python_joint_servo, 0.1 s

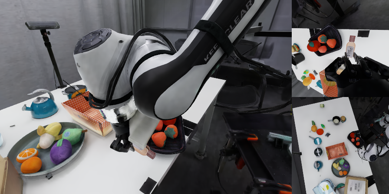R joints 17 28 -7 -112 -16 131 45, 575 53 91, -10 -27 -96, 38 88 -29, 30. Camera 487 398 459, 12 -86 -49, -99 -13 -2
arm.servo_j([0.292, 0.486, -0.124, -1.962, -0.275, 2.289, 0.790])
arm.gripper.move(0.030)

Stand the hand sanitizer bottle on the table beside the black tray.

arm.servo_j([0.308, 0.549, -0.130, -1.950, -0.294, 2.338, 0.832])
arm.gripper.move(0.000)
